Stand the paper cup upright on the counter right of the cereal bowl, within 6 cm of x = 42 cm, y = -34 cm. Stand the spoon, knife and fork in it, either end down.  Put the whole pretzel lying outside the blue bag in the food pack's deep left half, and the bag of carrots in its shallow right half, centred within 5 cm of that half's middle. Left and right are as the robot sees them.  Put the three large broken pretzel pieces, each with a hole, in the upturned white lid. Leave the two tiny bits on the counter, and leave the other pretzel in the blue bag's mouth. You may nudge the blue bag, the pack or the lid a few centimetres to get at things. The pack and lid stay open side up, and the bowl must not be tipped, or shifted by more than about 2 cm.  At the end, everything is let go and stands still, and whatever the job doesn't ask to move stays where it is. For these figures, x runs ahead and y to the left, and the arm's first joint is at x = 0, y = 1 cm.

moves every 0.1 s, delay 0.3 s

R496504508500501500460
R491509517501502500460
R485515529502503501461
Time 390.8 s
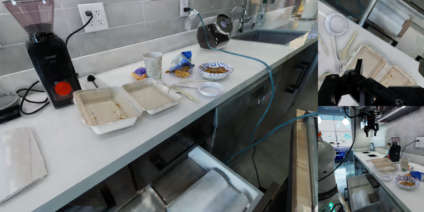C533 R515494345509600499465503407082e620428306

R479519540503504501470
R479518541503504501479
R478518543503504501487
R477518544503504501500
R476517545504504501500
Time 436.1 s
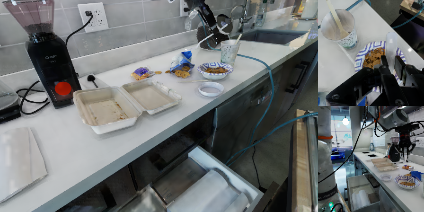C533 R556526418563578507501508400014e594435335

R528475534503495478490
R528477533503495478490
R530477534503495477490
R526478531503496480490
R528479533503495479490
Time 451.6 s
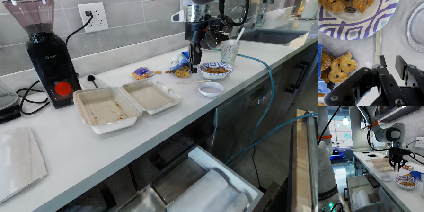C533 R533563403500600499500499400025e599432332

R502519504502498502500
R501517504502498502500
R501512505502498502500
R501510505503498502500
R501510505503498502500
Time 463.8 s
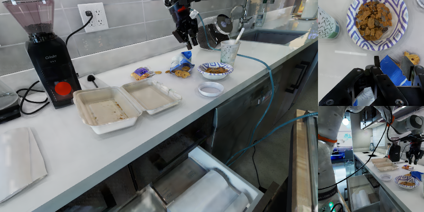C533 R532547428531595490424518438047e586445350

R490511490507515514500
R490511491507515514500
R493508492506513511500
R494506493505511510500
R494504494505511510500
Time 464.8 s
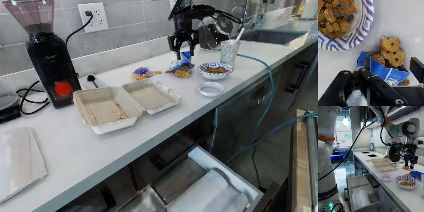C533 R525556425508600497409506458061e591439344

R499498497502507505500
R500496498502506504500
R500496499502505504500
R500496499502505504500
R500496499501504504500
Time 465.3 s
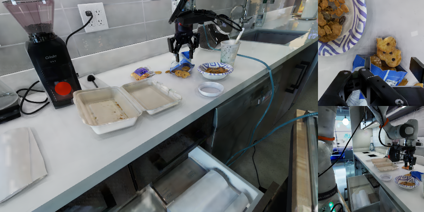C533 R524557424504600499408503462061e592438343

R500497498501504503500
R501497499501502502500
hold
hold
hold
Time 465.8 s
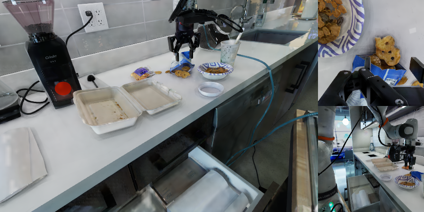C533 R524556423500600500406500465061e593437342

hold
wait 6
R500510497500498500492
R502520494500495500492
R504533489499492500494
R506543486499489500500
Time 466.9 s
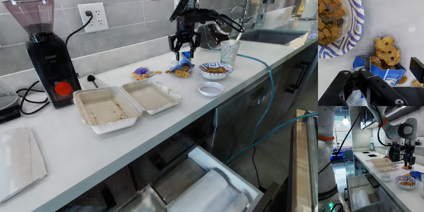C533 R524556423500600500406500465059e593437341

R505543489500491500500
R504540493500493500500
R502530497500495500500
R501521500500496500500
R501513502500497500500
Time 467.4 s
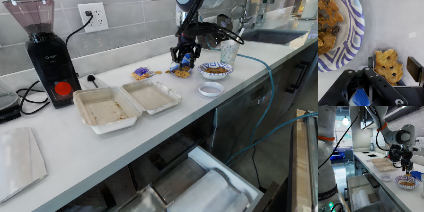C533 R525570418500600500409500459053e592439344

R501509502501497500500
R501507502501497500500
R501507502501497499500
R501506502500497499460
R501505502500497499460
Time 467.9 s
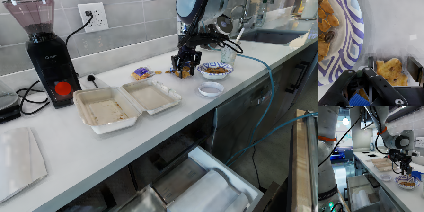C533 R525574418499600500409499458053e590440346

R501504502500497499460
R501503503501497499460
R501503503501497499460
R501503503501497499460
R501503503
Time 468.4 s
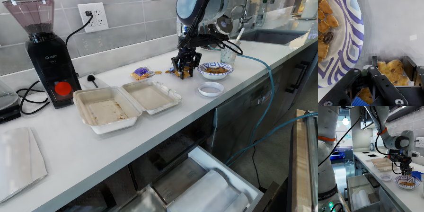C533 R525575418500600499409499458041e590441346

R501503502
R501503502
R501503502
R501492500
R502482498
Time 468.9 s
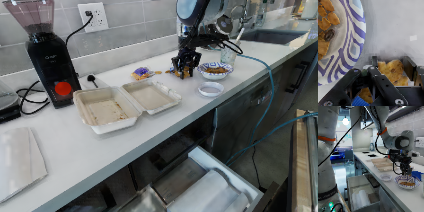C533 R525575418500600500410500456041e590440346

R503467496
R504453494
R505456492
R506465491
R505477490
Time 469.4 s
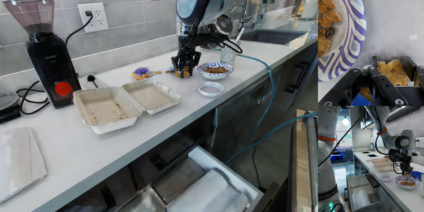C533 R525571419499600501411500455041e591440345

R505486490
R505490490
R505490490
R504490491
R503491493
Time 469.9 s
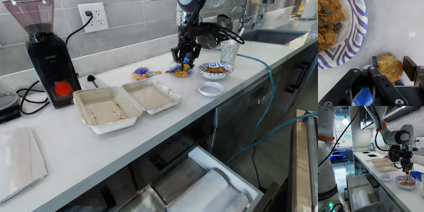C533 R525566419500600502411500455041e593437341

R502494495
R501498497
hold
R500502500
R499502501
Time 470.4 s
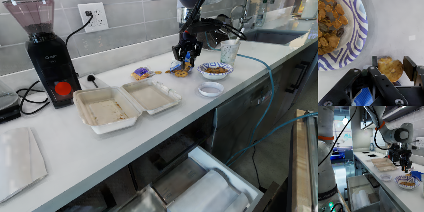C533 R527563417501600501411501455041e594436340

R498502501
R497501501
R497501501
R498501502
R498501502
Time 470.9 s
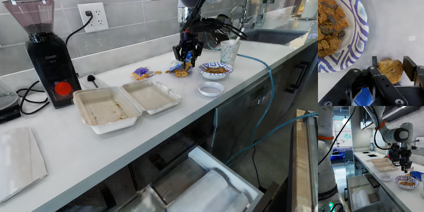C533 R527563416501600500410501456041e594436339

R499501502
R498501502
R503501493500504501490
R507500483500508501490
R514499470500513500490
R519497460501517500490
R519494460502516501490
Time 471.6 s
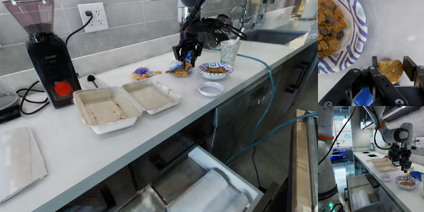C533 R527563415500600499409500458041e595435338

R521492457502517501490
R523491456502518501490
R522492459502517501490
R523495457503517502490
R522498457503517502490
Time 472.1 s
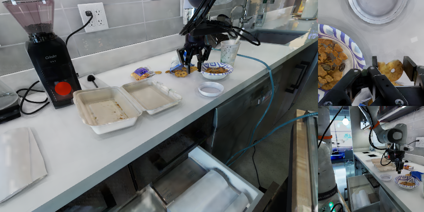C533 R532564403501600498403501476041e599432331

R520499460503515501490
R517505467503511501490
R513509474503508501490
R510512481502506501490
R507512485502504501490
